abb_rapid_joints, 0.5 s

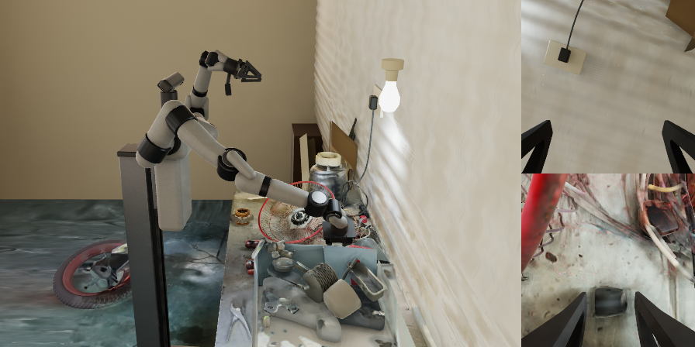R joints -54 20 -35 -34 -9 -17 -78, 577 -200 25, -1 48 -88, 100 9 3, 39. L joints 30 83 128 -128 25 -46 -87, 273 242 498, 93 -2 -36, -9 95 -31, 89. Camera 475 -1756 837, -9 94 -34, 100 10 0
T_ROB_R: MoveAbsJ [-54.1,20.2,-34.6,-34.1,-8.9,-16.9,-78.1], vmax, fine, tool0;
T_ROB_R: g_MoveTo 38.8;
T_ROB_L: MoveAbsJ [30.2,82.7,127.5,-127.6,24.6,-45.6,-87.3], vmax, fine, tool0;
T_ROB_L: g_MoveTo 88.9;

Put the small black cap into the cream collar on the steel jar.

T_ROB_R: MoveAbsJ [-52.5,19.2,-31.2,-33.8,-12.4,-16.7,-77.6], vmax, fine, tool0;
T_ROB_R: g_MoveTo 0.0;
